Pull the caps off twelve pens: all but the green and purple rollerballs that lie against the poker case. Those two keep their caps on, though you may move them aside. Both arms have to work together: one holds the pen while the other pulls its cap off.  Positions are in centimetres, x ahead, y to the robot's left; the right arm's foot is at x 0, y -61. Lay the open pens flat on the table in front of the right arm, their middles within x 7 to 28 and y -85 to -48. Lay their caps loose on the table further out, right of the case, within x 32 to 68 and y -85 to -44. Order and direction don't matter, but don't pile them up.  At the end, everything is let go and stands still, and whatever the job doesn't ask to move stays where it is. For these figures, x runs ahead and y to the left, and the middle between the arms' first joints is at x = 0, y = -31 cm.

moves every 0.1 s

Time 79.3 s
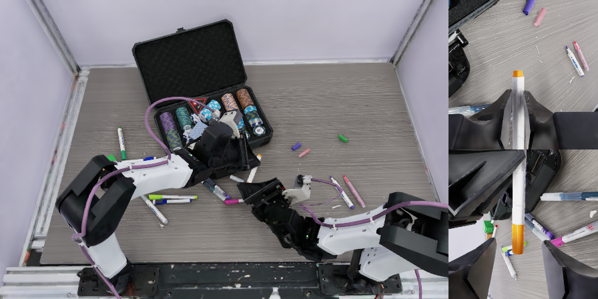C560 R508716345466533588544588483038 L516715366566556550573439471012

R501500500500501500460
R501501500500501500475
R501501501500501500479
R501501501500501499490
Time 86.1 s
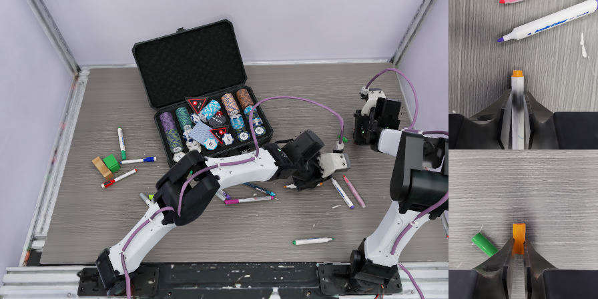C560 R596734398500571570600500500011 L560734357568573508510502401012

R497504497501497500490 L507503495499502497490
R497504496501497501490 L507502496499502497490
R497505496 L506503495499502497490
R497504497 L505503495498502498490
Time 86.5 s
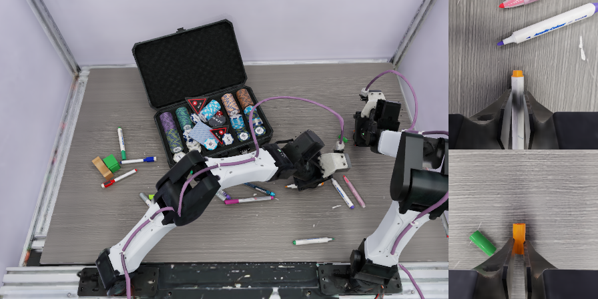C560 R597735397501571570600499500011 L561734357570571508510502400012

R497501499 L504504496
R497499501 L502503497
R497499501
R497499500
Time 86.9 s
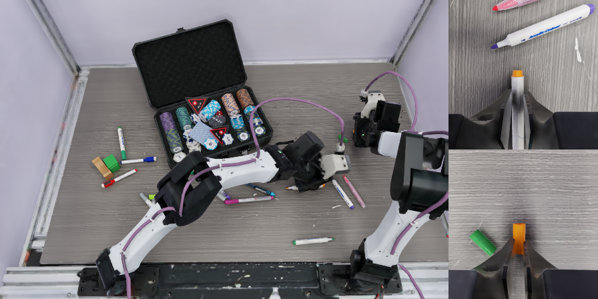C560 R596735397499571571600500501011 L562735356571571506508501400012

hold
hold
hold
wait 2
R500500500500501500514 L500500500500500501514
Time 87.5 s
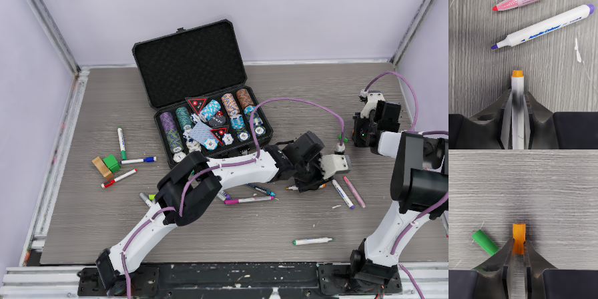C560 R596735397499571571600500502011 L562735356571571506508500400012

R500500500500500500510 L499500500500500501510
R500500500500500500509 L499500500500500501509
hold
L498500500
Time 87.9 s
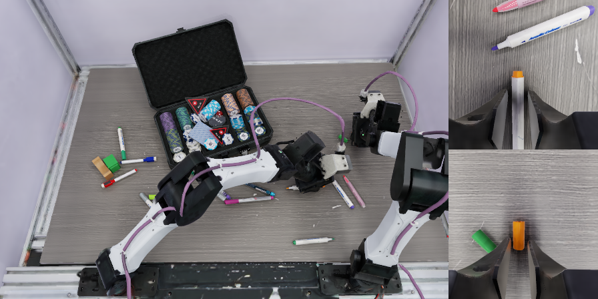C560 R596735397499571571600500502021 L562735356571571506508500400022

hold
R500484500 L498484499
R500468499 L497468499
R489452493500494498500 L491448498500497500500
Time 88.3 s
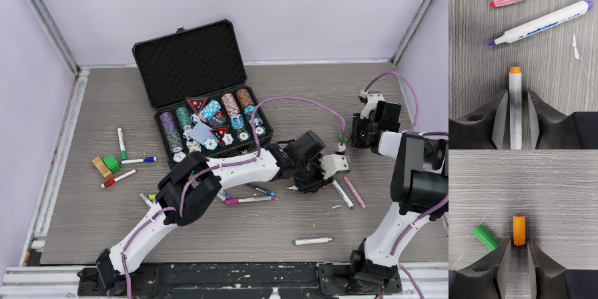C560 R596735396498572569600501502021 L561735355569573505508499400022

R478438491502488495500 L488428498501493498500
R468445487503481493500 L478428498503487496500
R458463481502476492500 L472432499504481494500
R465484482499479494500 L474452500504482495500
